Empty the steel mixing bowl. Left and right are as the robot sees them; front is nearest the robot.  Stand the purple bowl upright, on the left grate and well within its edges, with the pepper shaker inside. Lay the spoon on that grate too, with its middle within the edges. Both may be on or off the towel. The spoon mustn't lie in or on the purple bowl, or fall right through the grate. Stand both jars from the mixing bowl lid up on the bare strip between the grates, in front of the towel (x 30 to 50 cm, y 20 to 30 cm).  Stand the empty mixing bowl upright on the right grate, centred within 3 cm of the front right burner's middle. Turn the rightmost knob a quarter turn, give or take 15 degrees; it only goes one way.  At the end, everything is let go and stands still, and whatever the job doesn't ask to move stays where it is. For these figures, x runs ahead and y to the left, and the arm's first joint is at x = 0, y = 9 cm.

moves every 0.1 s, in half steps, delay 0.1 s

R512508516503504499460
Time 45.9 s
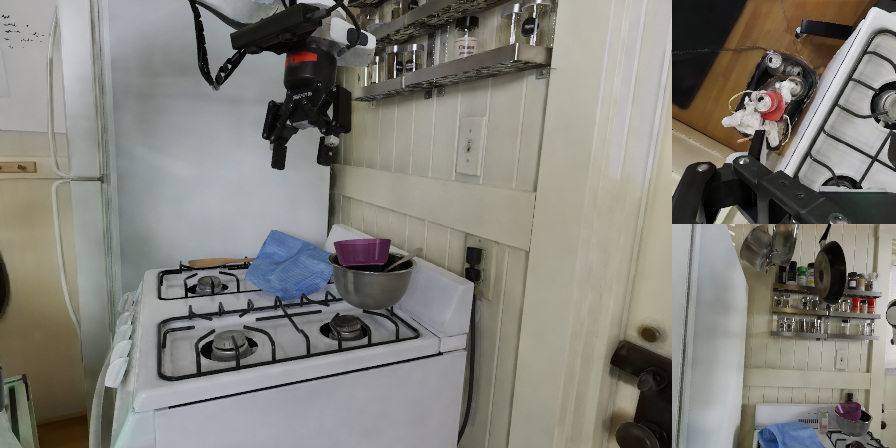C511 R485509394493597475424512565087e382444362

R523516532503510497460
R539526556506518495460
R550534574506522494460
R554532577506522495469
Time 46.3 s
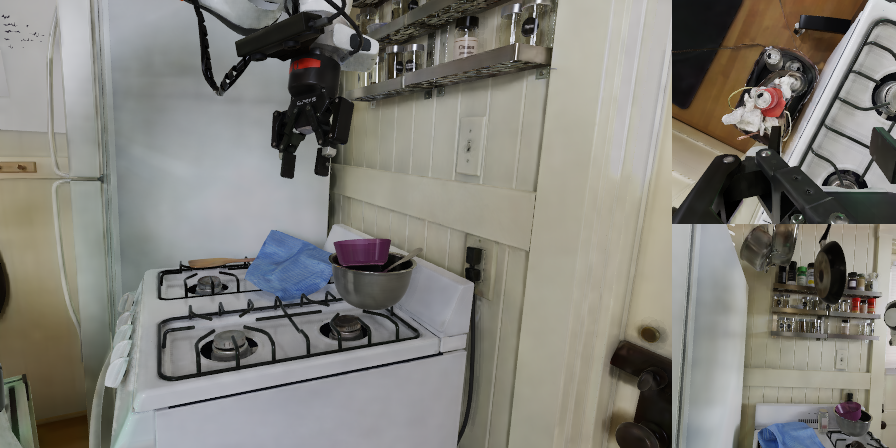C511 R489513400494597477429512569053e385444365

R558532583508524496478
R561532586508526494487
R562530584508526494500
R562530584508526494500
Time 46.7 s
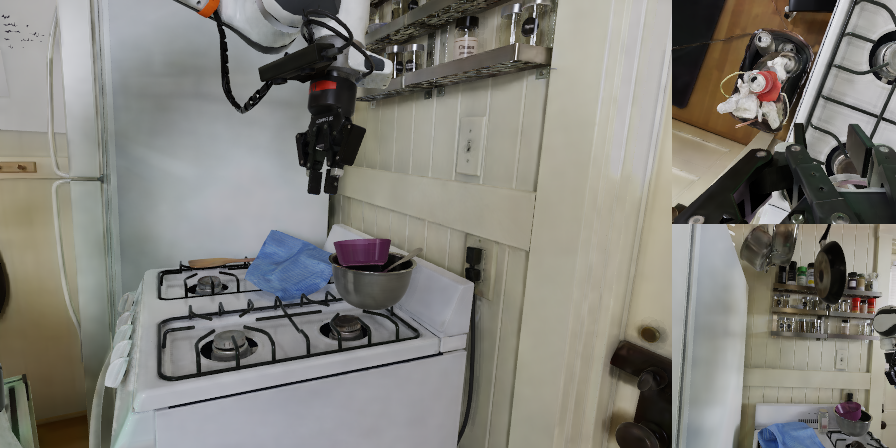C511 R495518409494598480436511576035e392445370

R561530586508526494500
R560530583508526494500
R561530586508526494500
R563532587508526494500
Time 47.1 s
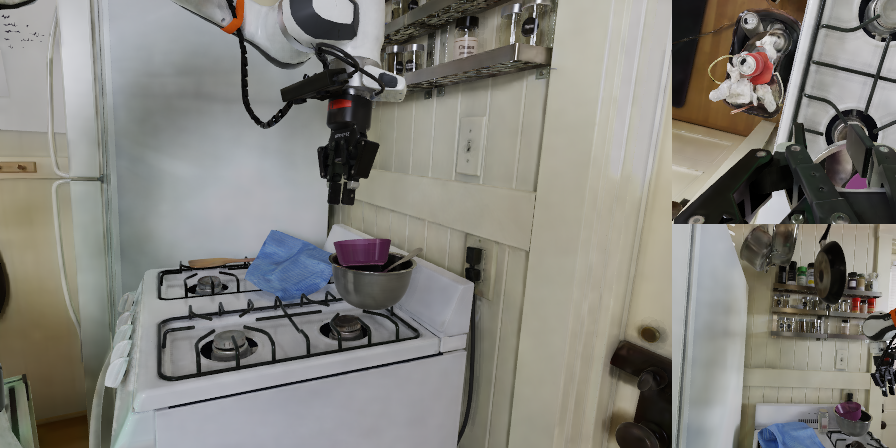C511 R503523420494599484445510583035e400448376

R561530586508526494500
R559530581508524494500
R555526573508522494500
R549522565506520495500
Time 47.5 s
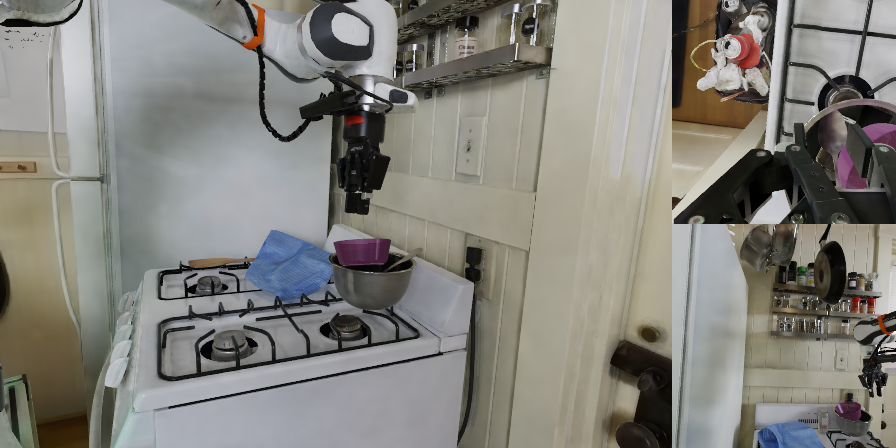C511 R511529431496599488456509589035e408451382

R541516557506518495500
R533512548505514497500
R529508542505512497500
R525506535505510497500
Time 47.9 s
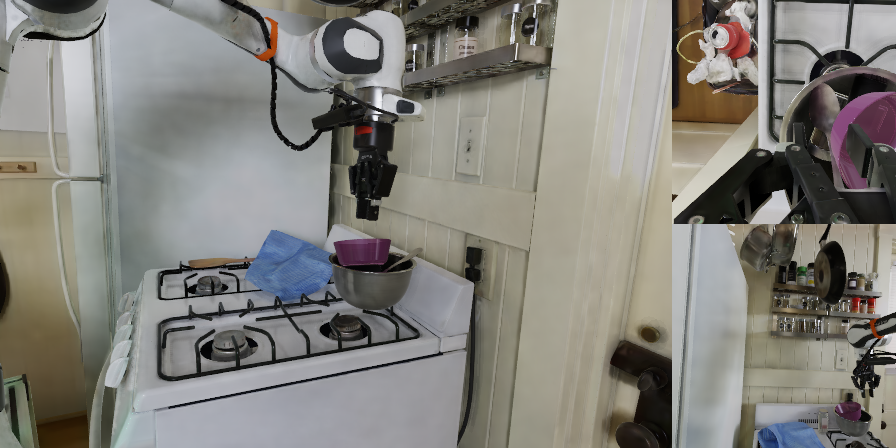C511 R515531436496599490461508592035e412454385

R522506532505510497500
R518506531505510497500
R518506531505508497500
R518506531503508497500
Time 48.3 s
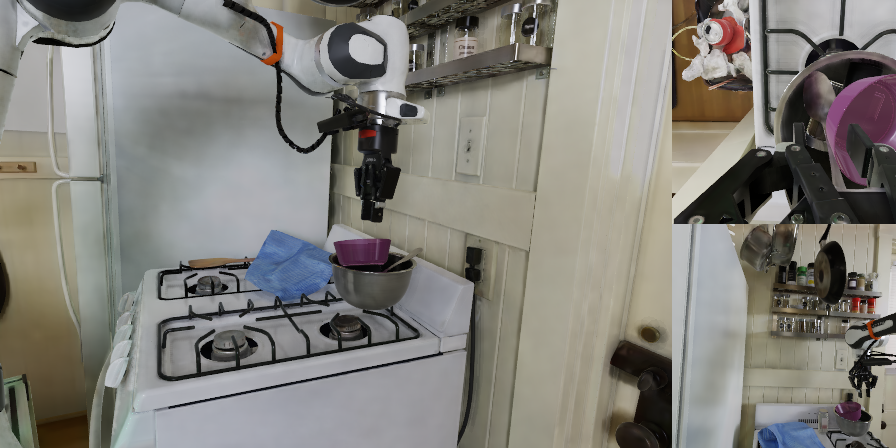C511 R517532438497600491464508593035e414455386

R515504528503508499500
R512502523503506499500
R509502518
R506500514
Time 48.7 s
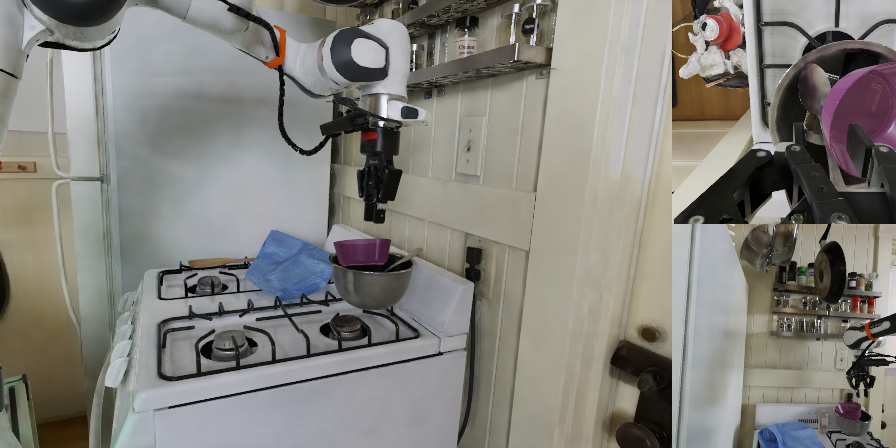C511 R518533440498600491465508593035e415456387

R504498514
R504498514
R503500511
R502500507
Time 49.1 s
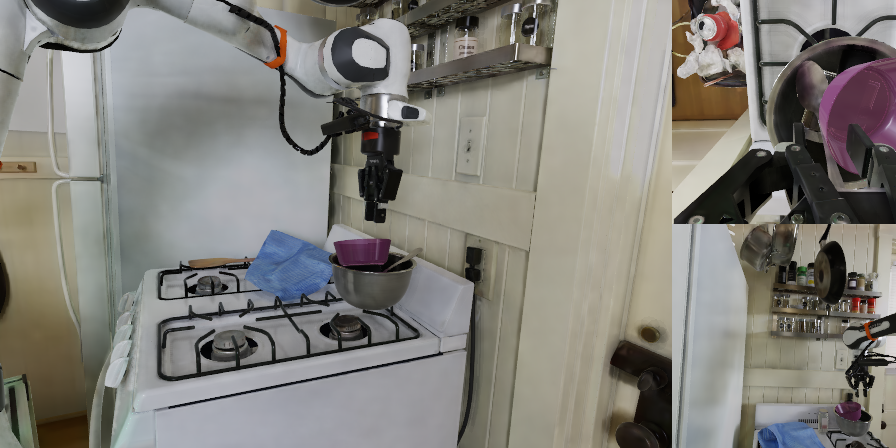C511 R518532441498600492466507594035e415456388

R501502504
hold
hold
hold
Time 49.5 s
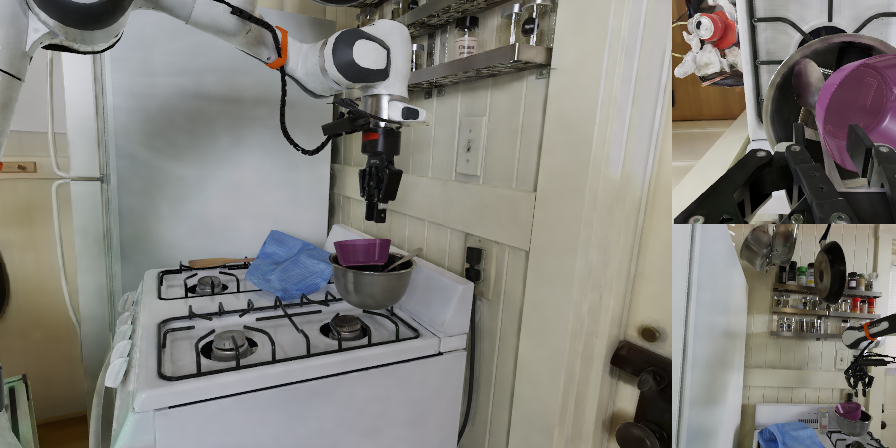C511 R519533442498600492466507594035e416457388

hold
R504518499
R509538499
R509556497
R508568494
R503566490
R498560487
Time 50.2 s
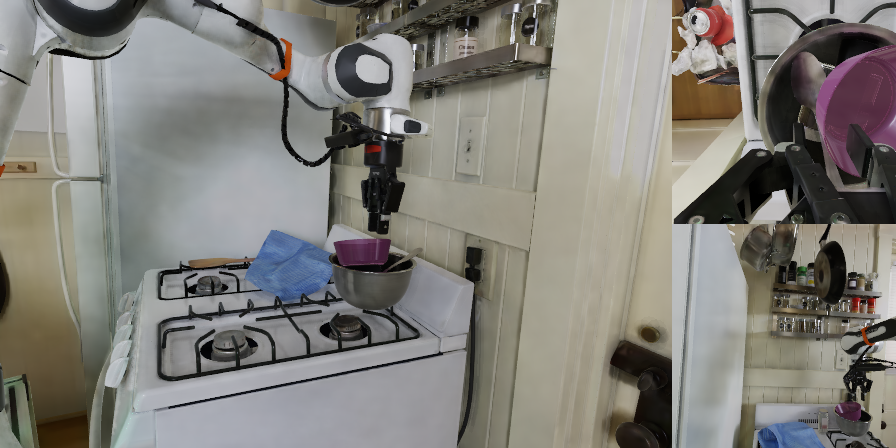C511 R520542443498600492466507594035e418458390

R496538486
R494520486
R494508486
R493502487
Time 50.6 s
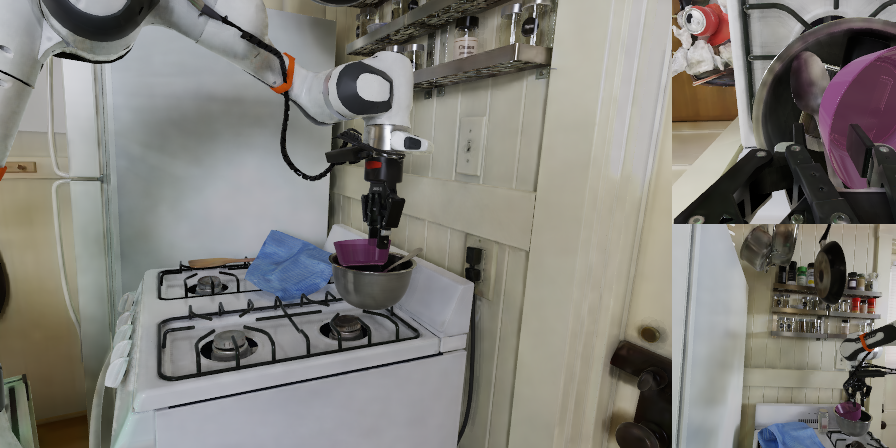C511 R521545443498600491466507594035e419459390

R493502487502500501465
R493500487502500501465
R493498489502500501468
R492496491500500500477
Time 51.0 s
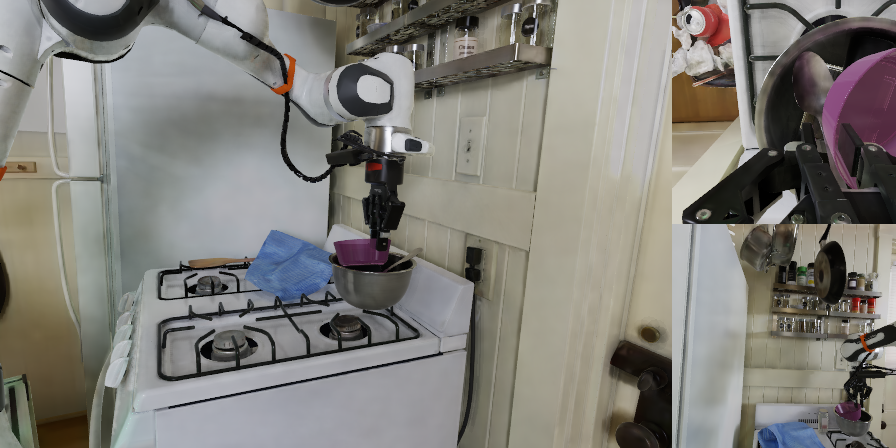C511 R521546441497600492467507594009e418459390

R493494496500498500487
R494496498500498500495
hold
hold
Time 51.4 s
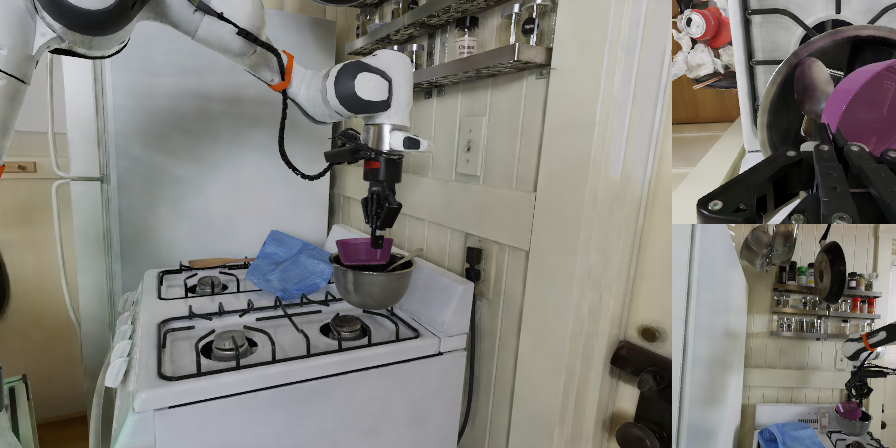C511 R519546441497600492467506594003e418458389

hold
R503498503
R503498503
R504498501
R503498503
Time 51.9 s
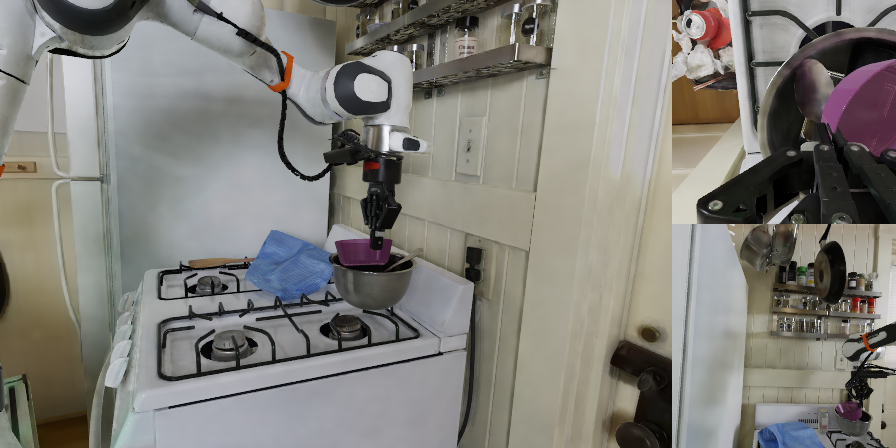C511 R519546441497600492467506594003e417458389

R501480504502498501497
R498460506506500500497
R490462512520500504497
R478470518533500508497
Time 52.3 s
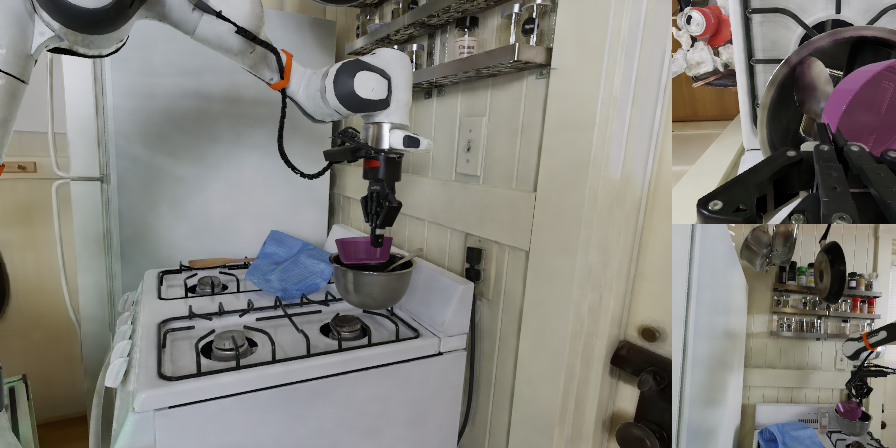C511 R519542443497600497466502594003e416457387

R469484520543500511497
R463498518547502510497
R443504528539502510497
R425504540529502507497
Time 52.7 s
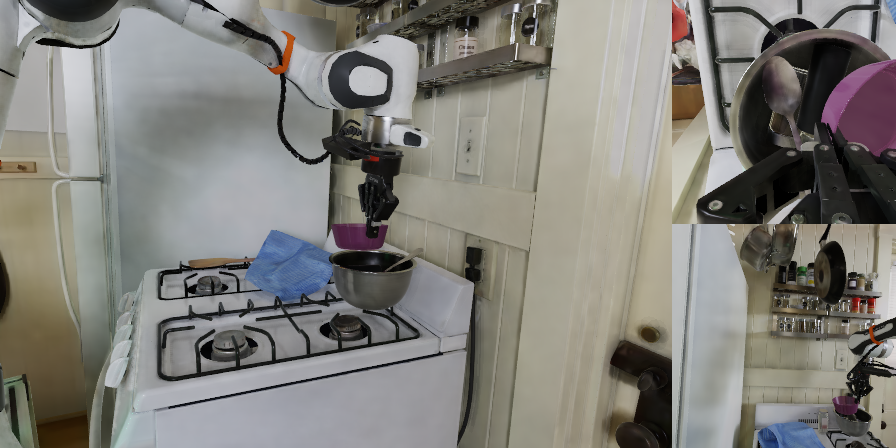C511 R516541446493599516467483593003e414454384

R414500549522500505497
R406500555514500502497
R404500554510500503497
R404502552506502502497
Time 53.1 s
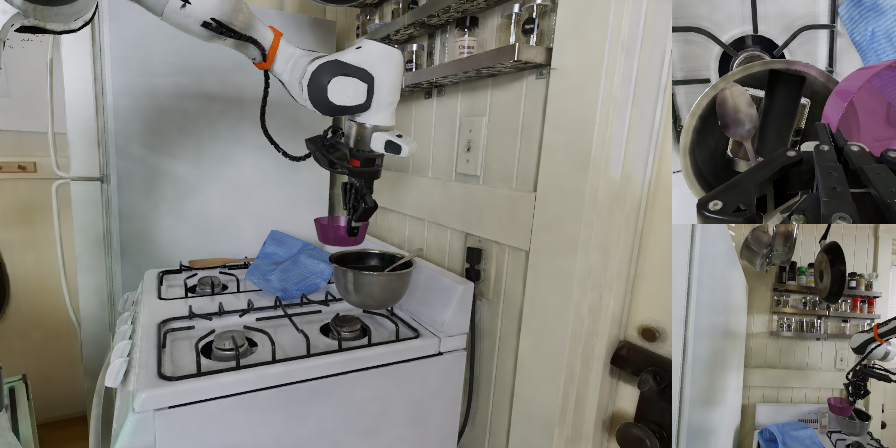C511 R503542455491597524464475590003e407451382

R406508553504506501497
R408512553502508501497
R408516553501508503497
R411522552501508503497
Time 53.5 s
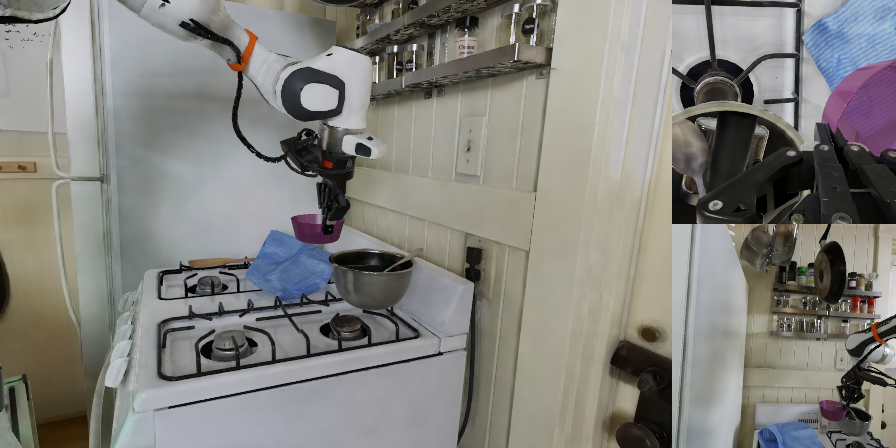C511 R491544463491597524463474589003e402449381

R414526549501510503497
R416528547501510503497
R418532548501510503497
R418534548501508503497
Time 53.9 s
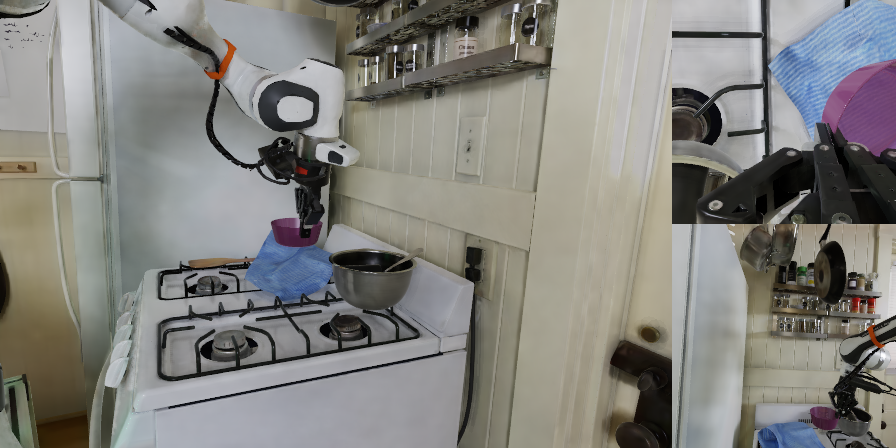C511 R480548470491597524464474589003e399448381

R420536549501508503497
R421538547501508503497
R423540547501510503497
R423540547501510503497
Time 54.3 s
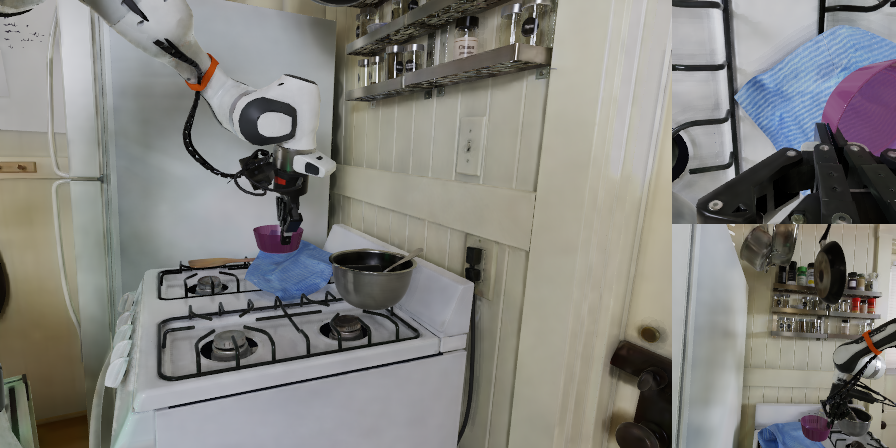C511 R468556478491597524463474589003e396448383

R427538547501510503497
R435534543501510503497
R446530538501508503497
R456526533501508503497
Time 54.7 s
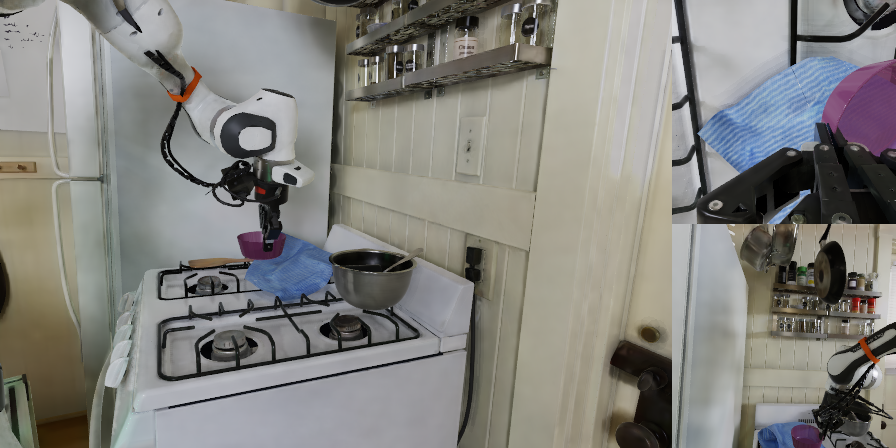C511 R458560484492597524463474589003e395448384

R466522529501508504497
R473520525501510504497
R478518525501510504497
R482516524501510504497
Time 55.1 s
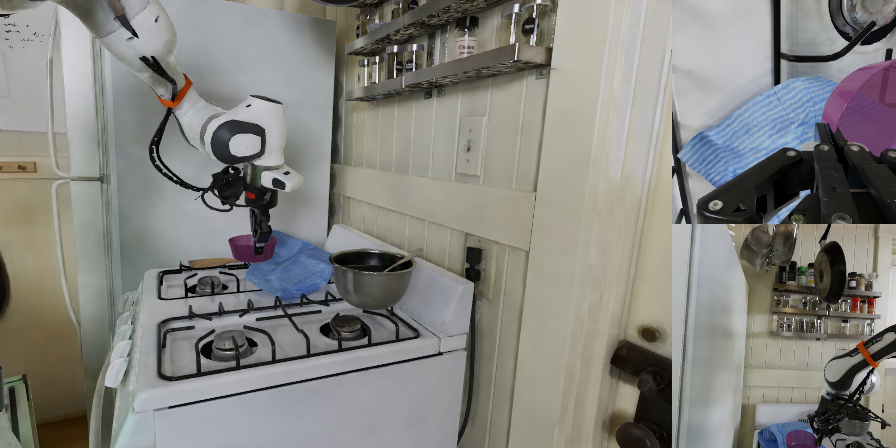C511 R454563486492597524463474589003e394448385

R483514522501508504497
R483514522501508504497
R483514522501508504497
R485514521501508504497
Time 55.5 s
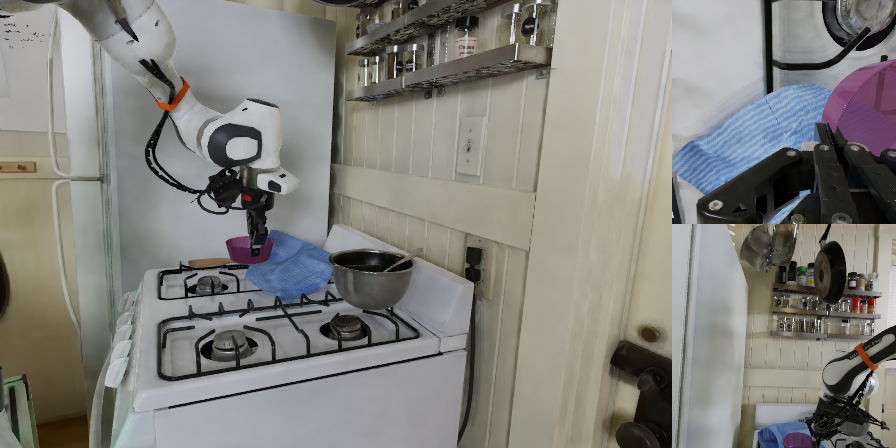C511 R452564488492597524463474589003e395448386

R488510517501508504497
R493508515501508504497
R496506513501508504497
R496506513501508504497
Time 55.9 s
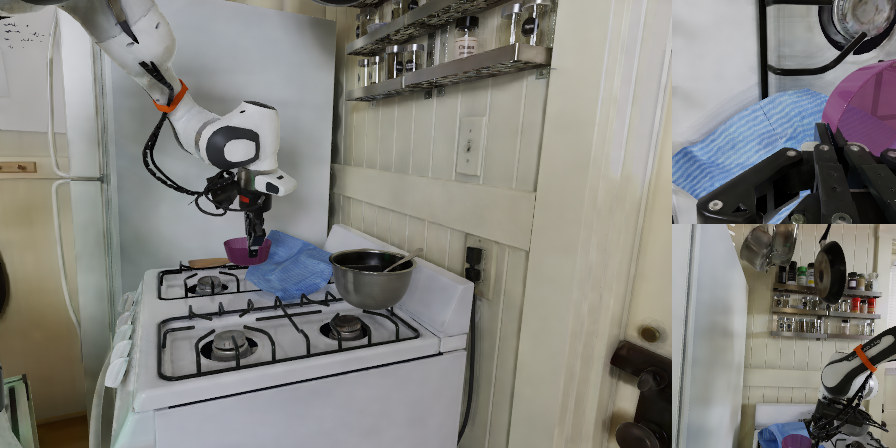C511 R451565488492597524463474589003e395449386

R496506513501508504497
R496504511501508503497
R499502510
R502500507
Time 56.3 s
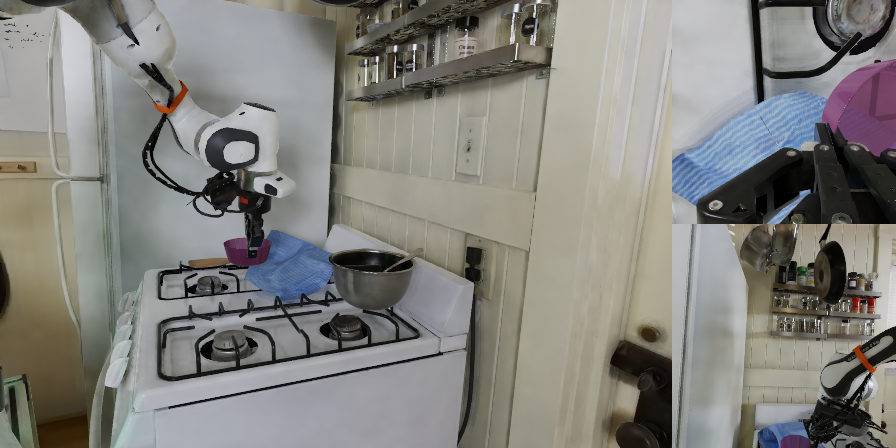C511 R450566489491596525467473591003e395449387

R503498505
R503498503
R503498503
hold
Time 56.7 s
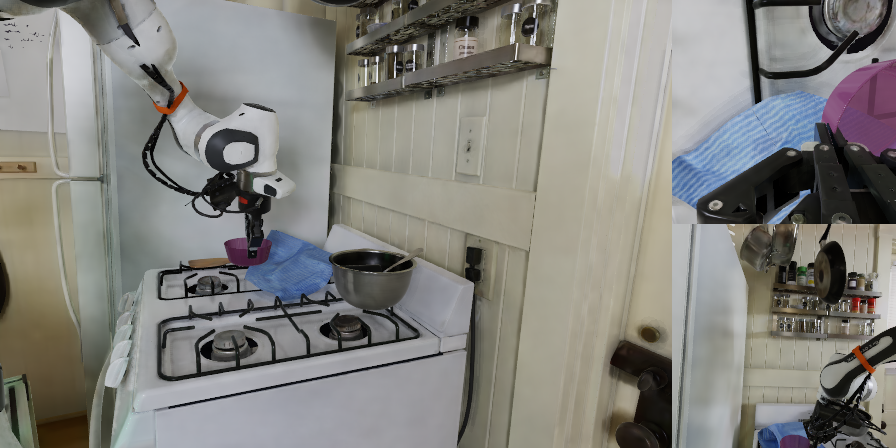C511 R451565490491596525468473591003e395449387

hold
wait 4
R499508497
R499518497
R499528497
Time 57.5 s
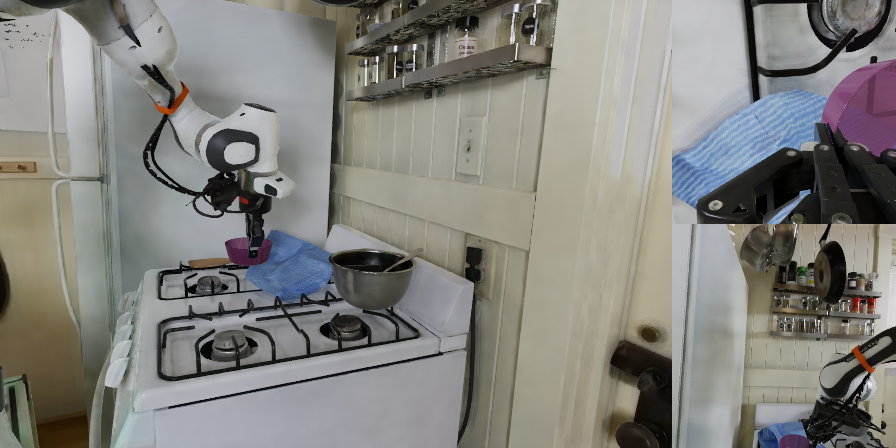C511 R451566490491596525468473591003e396449388

R501534498
R499526497
R497516497
R497508497500498500523
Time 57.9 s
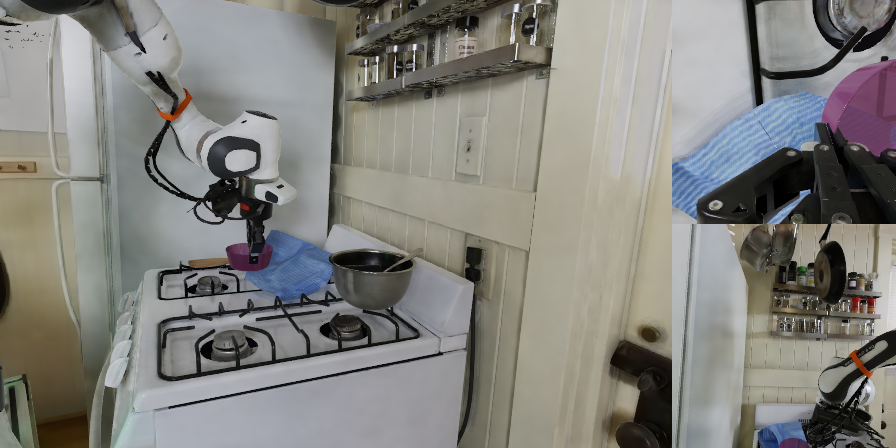C511 R451570490491596525469473591003e397450389

R495502496500496500523
R495502496500496500521
R497502497500496500512
R497502495
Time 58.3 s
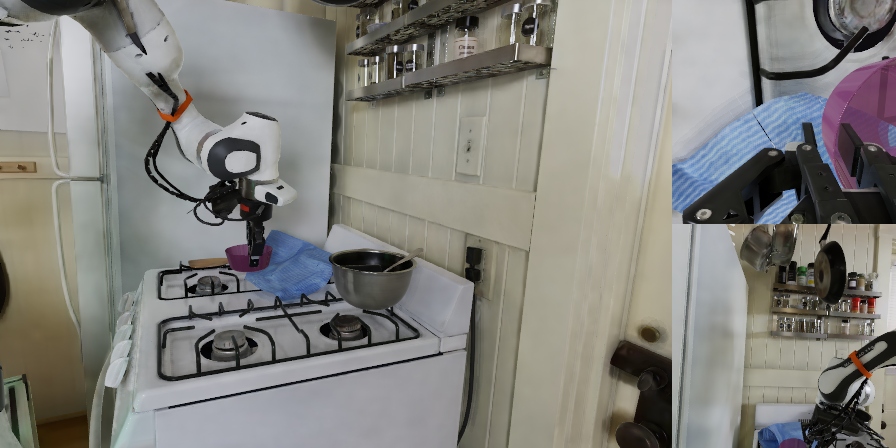C511 R451570490491596525468473591026e397450389

R497502495
R497502495
R499502496
hold
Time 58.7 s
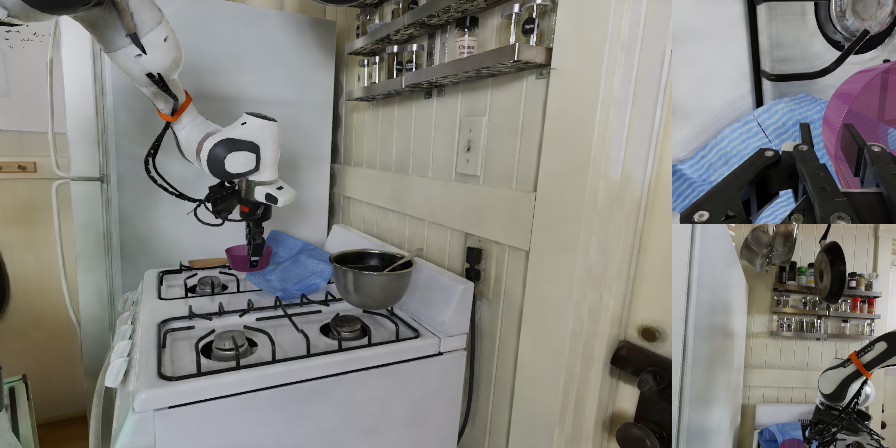C511 R451570490490596525467473591026e397450389

hold
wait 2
R502476492
R504454487
R527426473500500494507
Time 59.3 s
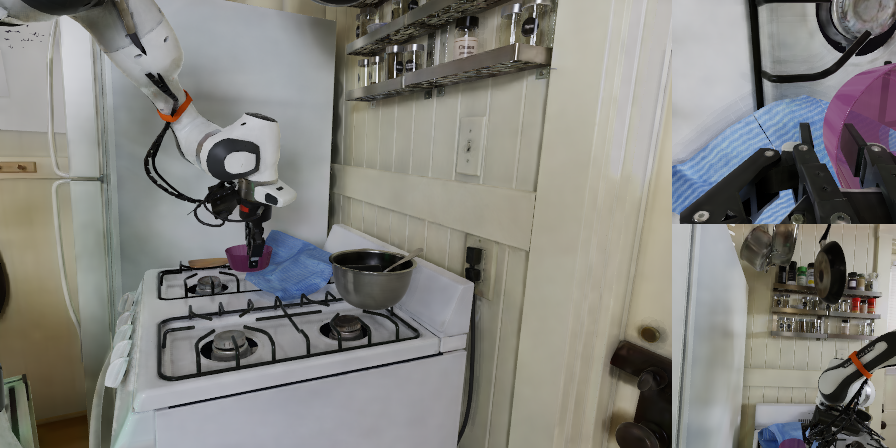C511 R451570490491596525467473590026e396450388

R547404458499496491507
R567408445496494486505
R579422441493490481500
R583438442492490479500
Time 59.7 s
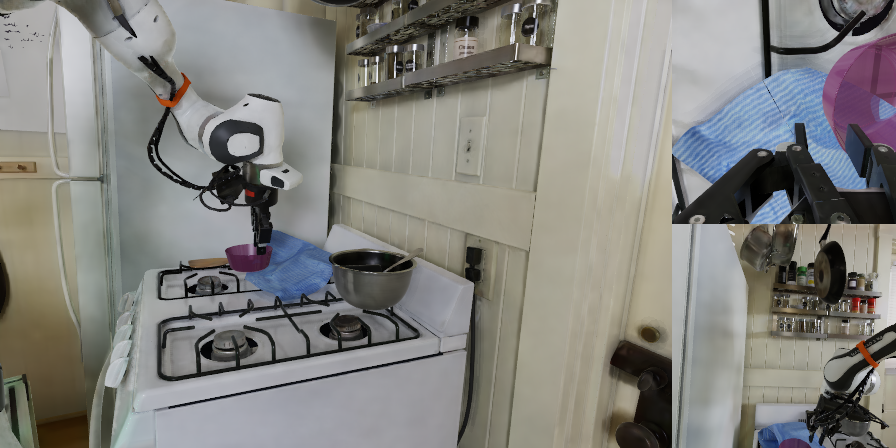C511 R460557485497596527463474589033e394448383

R582452444491490481500
R584458446491490481500
R585460449491490481500
R587464447491490481500
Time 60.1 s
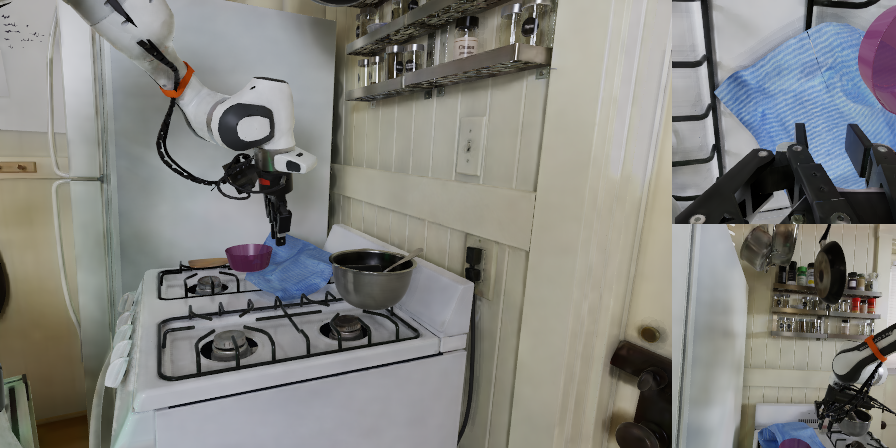C511 R472552478505597526457479588033e393447380

R590466446491490481500
R590468446493490481500
R594474447493492481500
R596478448493492481500
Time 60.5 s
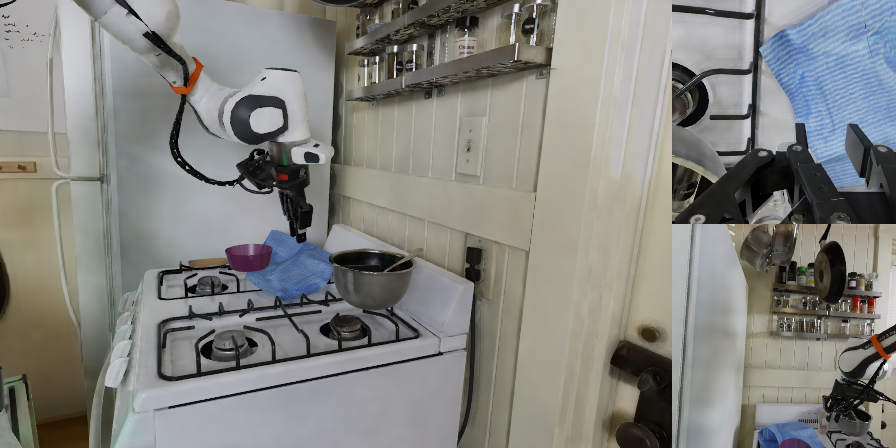C511 R483549472511596524453484587033e394447379

R597482450495492482500
R599490451495492482500
R603494452495492482500
R602500454495492484500
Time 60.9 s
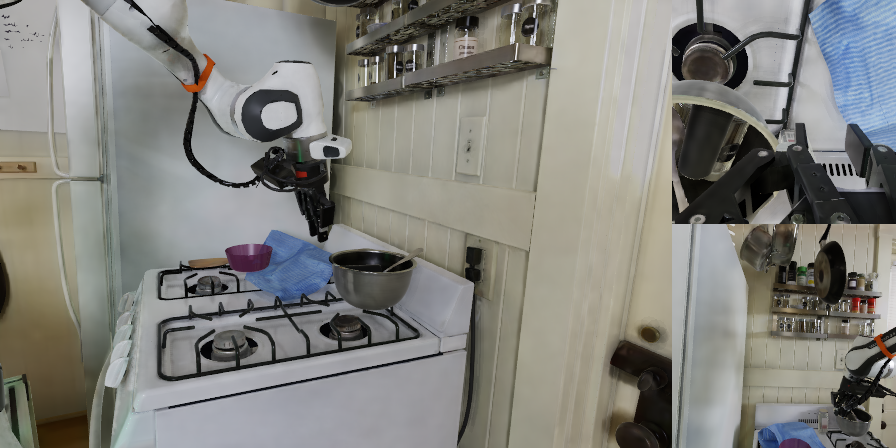C511 R494547464517596524449488585033e396447378

R603502457495492484500
R605504457495494484500
R607502458495494484500
R602502460495494484500
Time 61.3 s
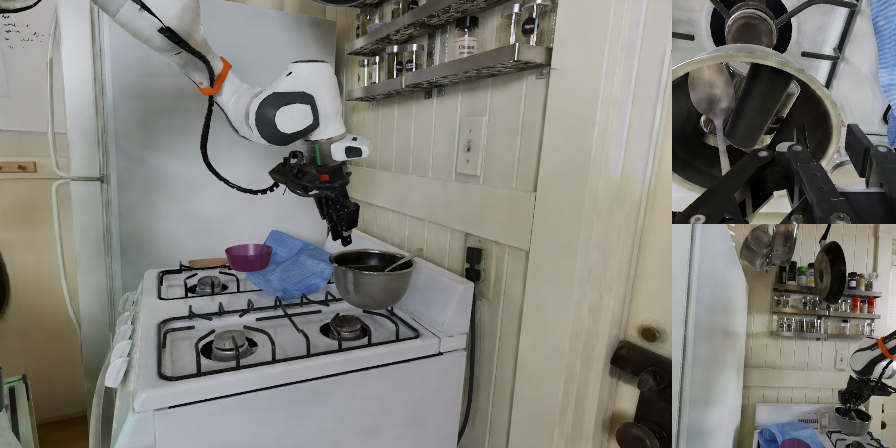C511 R507547456522594524446491584033e399448378

R595502464494494486500
R582502471494494486500
R572500478495494488500
R562500483495496490500
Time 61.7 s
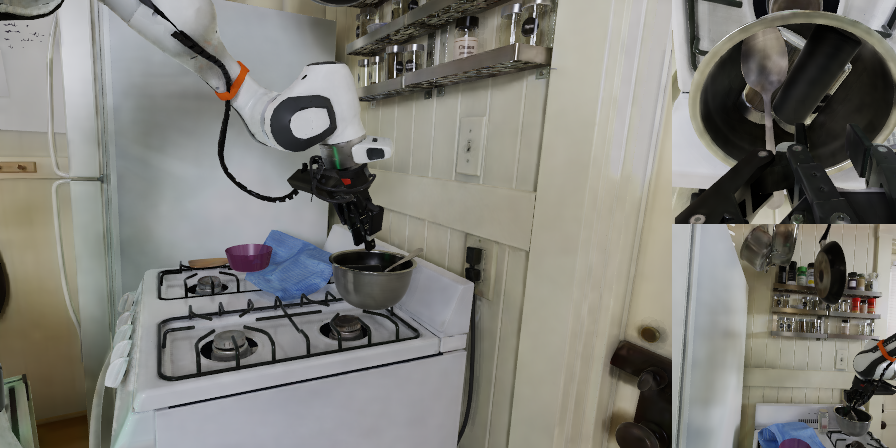C511 R518548450527593524443496582033e403449379

R552498487496496492500
R547498489496496492500
R543498490496498492500
R540500492498498493500
